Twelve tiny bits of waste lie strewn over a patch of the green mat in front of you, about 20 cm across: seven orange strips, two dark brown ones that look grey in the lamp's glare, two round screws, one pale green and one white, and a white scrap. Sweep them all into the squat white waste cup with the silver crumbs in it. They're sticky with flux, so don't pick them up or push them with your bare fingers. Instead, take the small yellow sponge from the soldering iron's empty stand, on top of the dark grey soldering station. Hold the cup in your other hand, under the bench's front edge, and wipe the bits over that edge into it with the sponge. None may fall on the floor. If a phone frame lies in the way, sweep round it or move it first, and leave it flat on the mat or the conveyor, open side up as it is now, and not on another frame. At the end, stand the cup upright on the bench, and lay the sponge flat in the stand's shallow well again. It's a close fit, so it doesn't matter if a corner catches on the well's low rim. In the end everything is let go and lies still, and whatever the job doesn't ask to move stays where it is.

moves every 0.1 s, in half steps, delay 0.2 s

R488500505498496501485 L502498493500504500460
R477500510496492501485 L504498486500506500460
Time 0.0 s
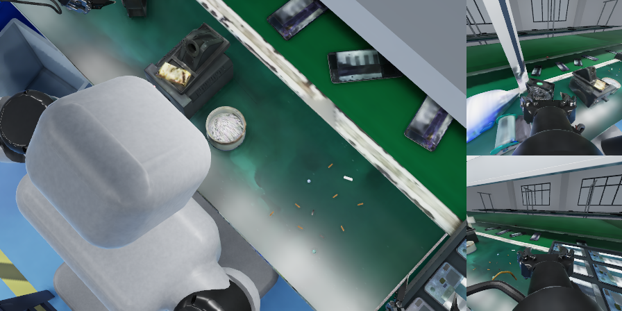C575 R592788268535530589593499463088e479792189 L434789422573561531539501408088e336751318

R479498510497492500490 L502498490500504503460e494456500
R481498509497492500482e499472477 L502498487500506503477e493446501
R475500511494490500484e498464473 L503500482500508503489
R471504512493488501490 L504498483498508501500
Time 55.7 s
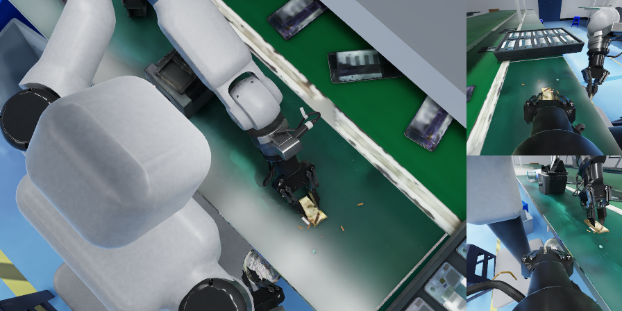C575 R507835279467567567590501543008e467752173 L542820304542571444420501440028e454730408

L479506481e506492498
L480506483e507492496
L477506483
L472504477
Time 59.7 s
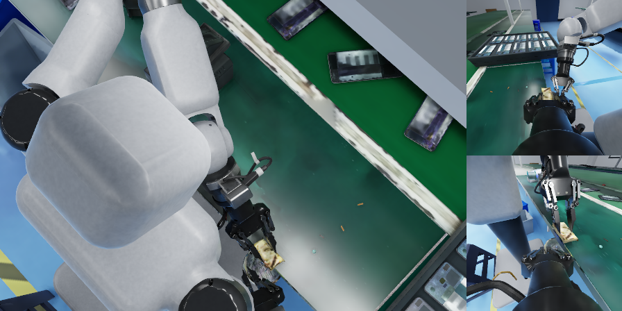C575 R507835279467567567590501543008e467752173 L519815282541572444419500441028e461728404

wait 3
R505500496 L511502506500502500500
R506500492 L522502513
R506500492 L530500519
R506500492 L529500518502500499500
R508500493 L531498518
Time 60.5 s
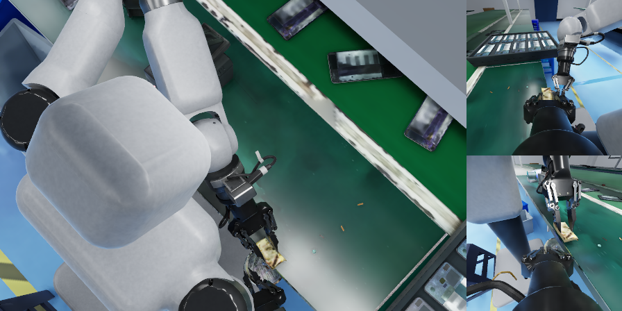C575 R508835278467567567590501543008e467752173 L521816283540572443419499442028e461727404

R509500492 L533498519500502497500
R509500492 L533498519
R508500491 L531500521
R508500491 L531502521
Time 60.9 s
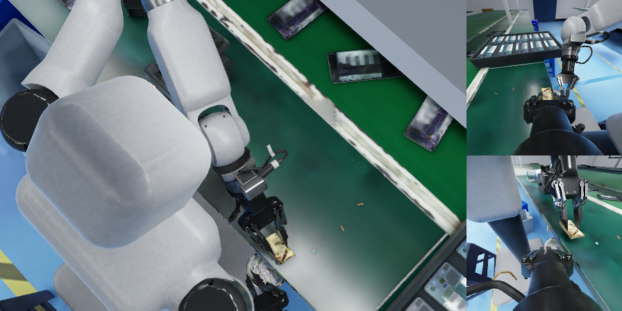C575 R509835277467567567590501543008e468751172 L526816286540571442418500443028e460726404

R508500491 L531500521500500500500
R506502495 L522500516
R505502496 L523500514
R506500495 L526500515
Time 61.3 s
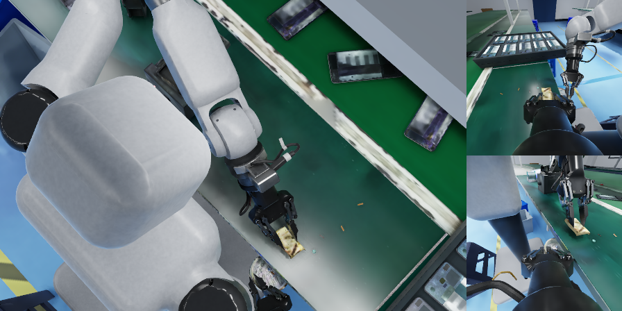C575 R510835275467567567590501543008e468751172 L531816289539571442417499444028e460725404

R508498493 L531500518502502499500
R508500493 L531498518
R508500493 L533498519
R508500493e512488495 L531498518
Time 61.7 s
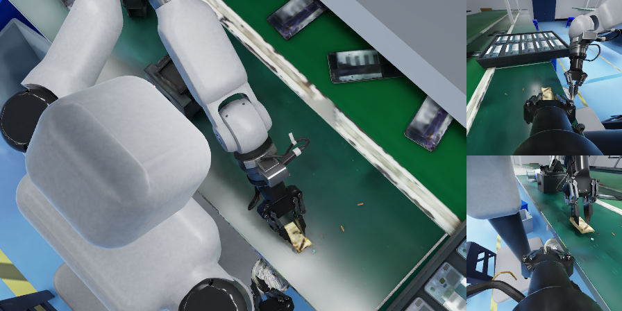C575 R511835275467567567590501543008e469751172 L535816291538572442417499445028e461725404

R509500492e513486494 L531498518499502498500
R506502492 L530498516
R505500493 L531500521
R505500496 L529500518
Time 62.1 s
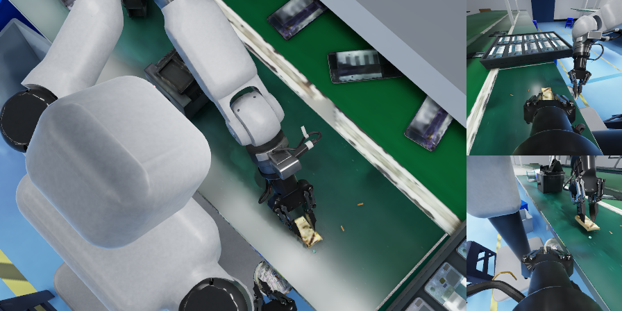C575 R513835273467567567590501544008e471750171 L541816294538571441416499446028e461724404

R505500496 L530500519502502499500
R503500497 L530500519
R503500497 L531500521
R503500497 L530502519
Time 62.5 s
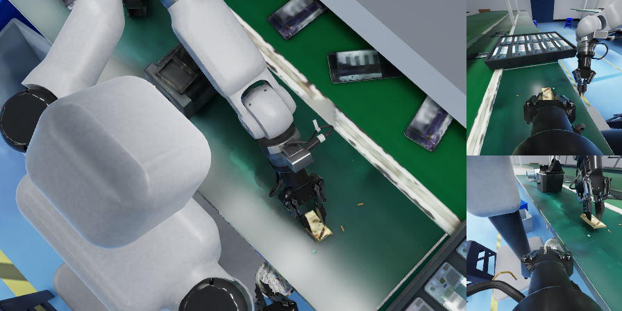C575 R514835272467567567590501543008e471749171 L546816297537571440415499447028e462724403

R503500497 L530502519e503514500
R503498497 L529500518502502499500e503516500
Re507490496 L529500515
Re507490496 L531500518
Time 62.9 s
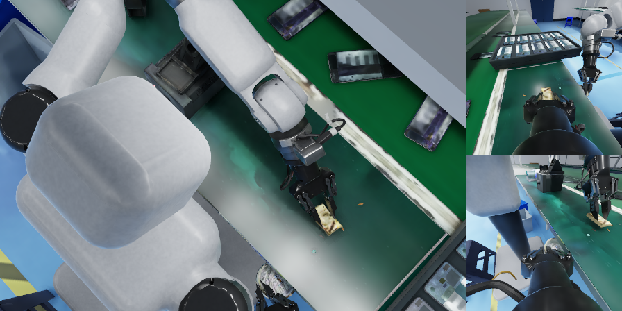C575 R514835272467567567590501543008e471749171 L550816300537571441415500447028e463724403

L529500518
L529500518500502500500
L530500516
L531500518e507518499
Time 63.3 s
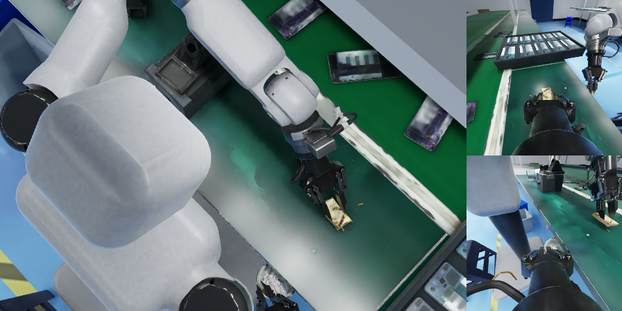C575 R514835272467567566590501544008e472748171 L556816304536571440414500449028e465726402

L530500519e504522502
L527500516
L529500518500502500500
L529500515
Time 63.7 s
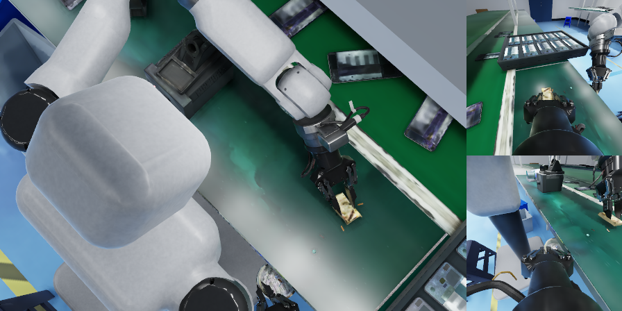C575 R514835272467567567590501543008e472748171 L561816307536572440414500449028e466727401

L531502518
L530502519e506522498
L527504519e506526500
L529502518497500500500
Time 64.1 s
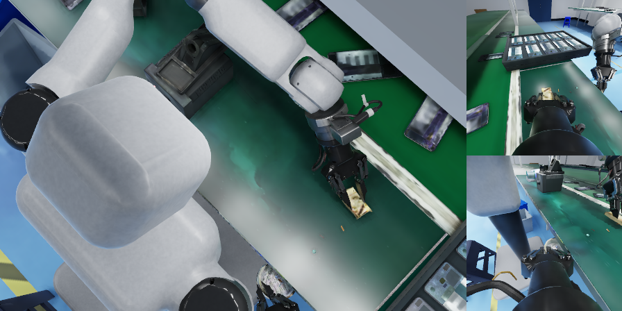C575 R514835272467567567590501543008e472748171 L566816310535572440413500450028e469728400

L529502518
L522502513
L519506510502500499500
L520512511
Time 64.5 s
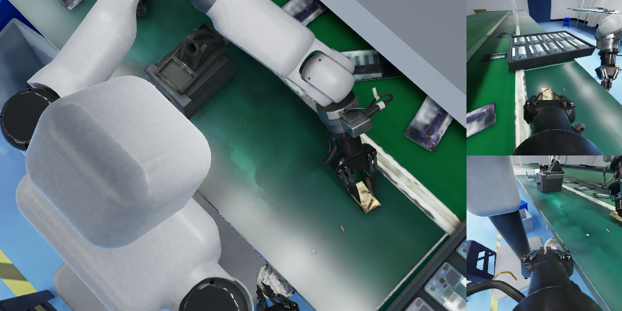C575 R514835272467567567590501543008e472748171 L570816312534571439413500451028e470731400

L524516516500502500500e510530494
L519514515e506532498
L511514506
L503518500
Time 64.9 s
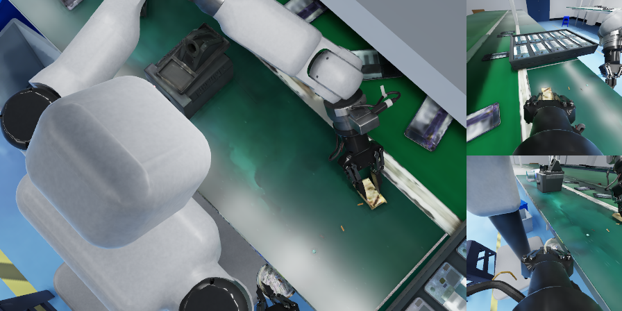C575 R514835272467567567590501543008e472748171 L574818315534572439412500452028e472733399

L491516492
L483510486
L482506489
L480506486e490516506
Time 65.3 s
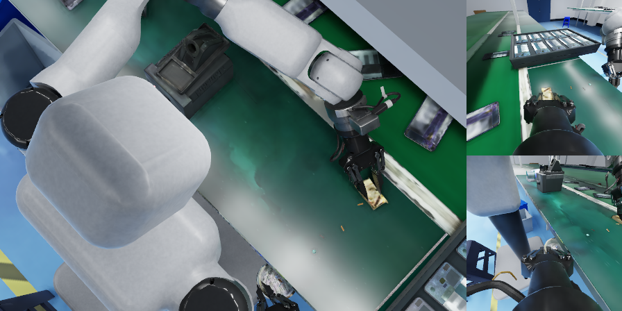C575 R514835272467567567590501543008e472748171 L574820314535571439413501451028e471736399

L477506486e488516508
L472504480
L470506478
L470506478
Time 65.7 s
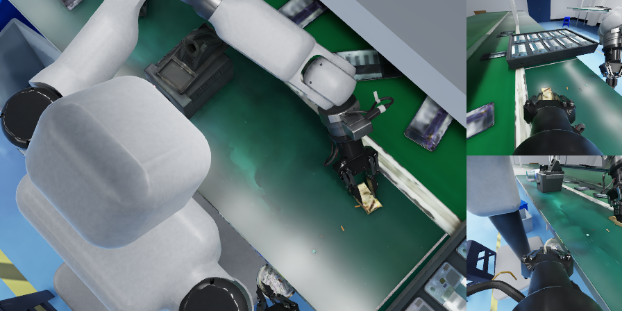C575 R514835272467567567590501543008e472748171 L571820311535571439413501451028e470737400

L470506478
L470506478
L468506478
L477506486
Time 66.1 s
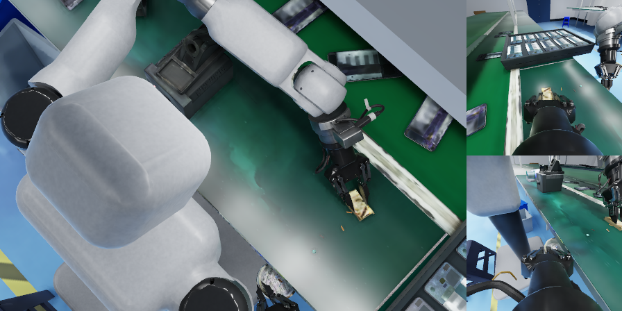C575 R514835272467567567590501543008e472748171 L566820307535571439413501451028e468738401

L477506486
L476506484e498492501
L470504478e498490501
L470506481
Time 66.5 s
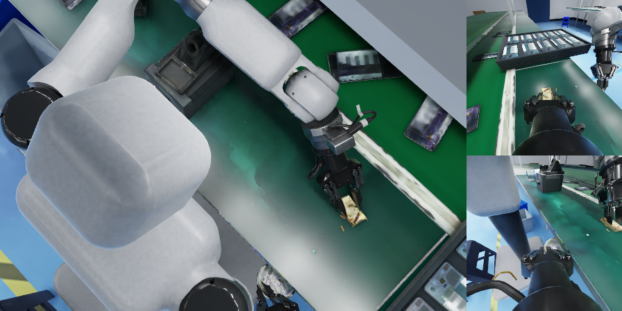C575 R514835272467567567590501543008e472748171 L562820304535571439413501451028e467738402

L478506487
L480506489
L475506487
L471506482
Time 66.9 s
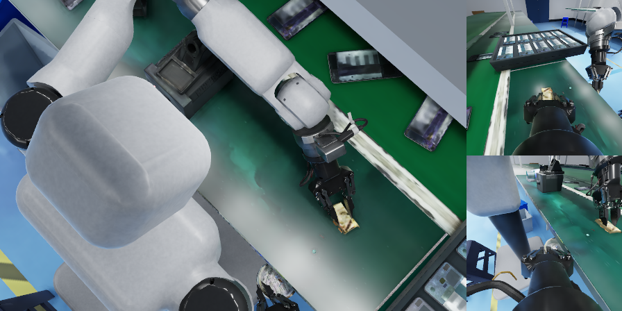C575 R514835272467567567590501543008e472748171 L559820301535571439413501451028e466737402

L470506481e498492501
L478506487e502490499
L478506487501500502500
L476506484501498502500
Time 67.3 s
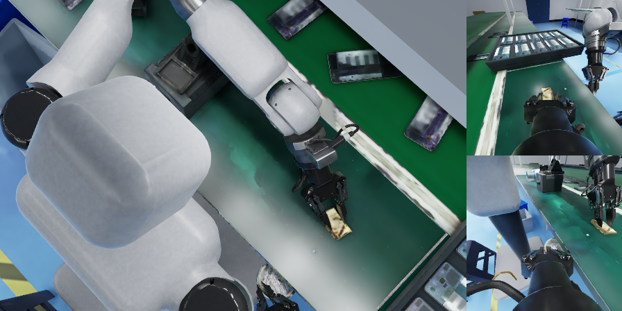C575 R514835272467567567590501543008e472748171 L554820298535571439413501451028e466736403

L469504479500498503500
L469504479
L477506486
L477506486500498503500e502490499
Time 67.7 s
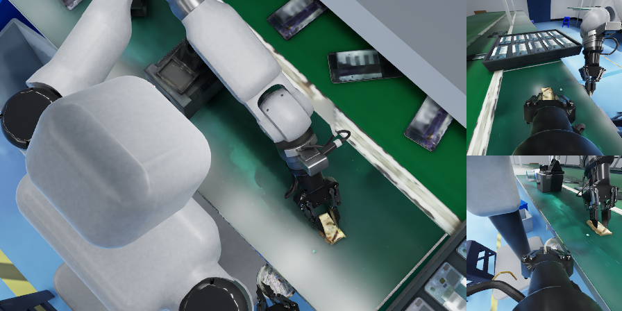C575 R514835272467567567590501543008e472748171 L551820295536571440414501450028e465735403

L476506484e502490499
L469506479501498502500
L469506479
L476506484
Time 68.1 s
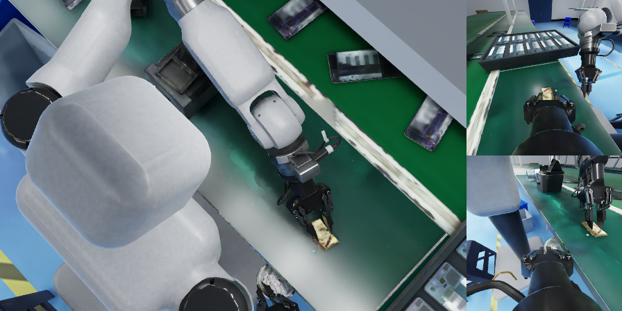C575 R514835272467567567590501543008e472748171 L547820292537571441415501448028e465735403

L476506484500498503500
L474506483e505494496
L469504477e507490496
L469506479501498502500
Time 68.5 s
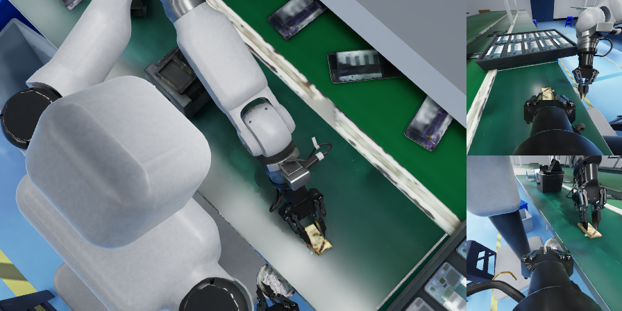C575 R514835272467567567590501543008e472748171 L544820289538571441416501446028e465735403

L477506486
L474506483
L476506481
L471504475e510496494
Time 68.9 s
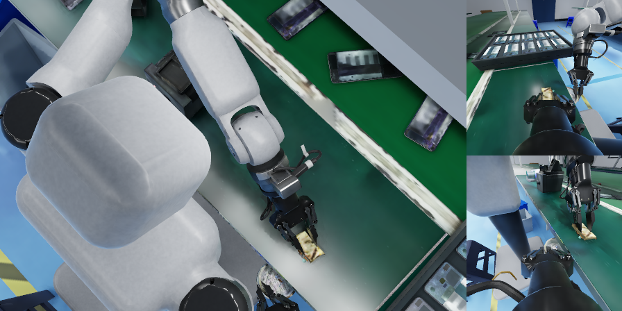C575 R514835272467567567590501543008e472748171 L540820286540571442417501445028e466735402

L469504477e510494494
L470506481
L473506481
L473506478
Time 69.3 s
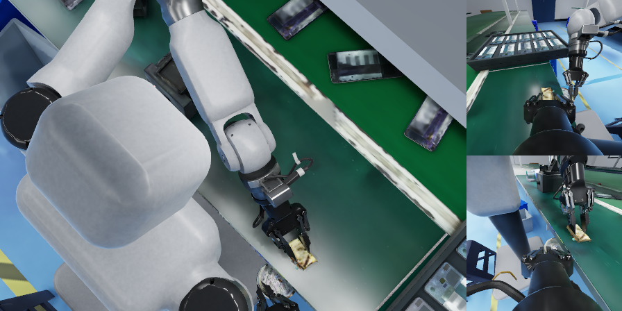C575 R514835272467567567590501543008e472748171 L536820282540571442417501445028e468735401

L472506477
L469506477
L472504480
L472504480e512498492
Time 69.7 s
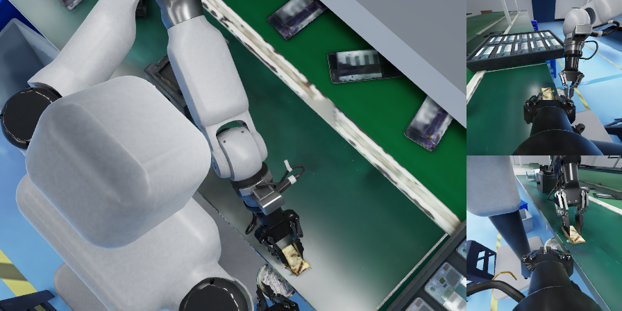C575 R514835272467567567590501543008e472748171 L532820278540571442417502444028e469736400

L472504480500500503500e513498491
L477506486
L484496490
L488486495
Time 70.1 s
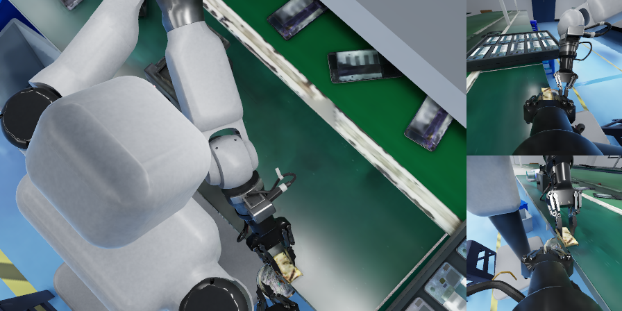C575 R514835272467567567590501543008e472748171 L528820275539571442417501444028e470735400

L493476504500498500500
L499472514
L500474518500496500500
L497474518500496500500
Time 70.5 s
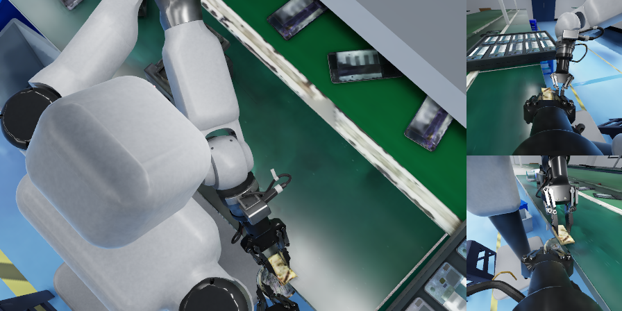C575 R514835272467567567590501543008e472748171 L526817276539572442417500444028e469734400

L498478515500496497500e485468507
L499480520500496497500e484466506
L495484525500496500500
L497484527500494500500
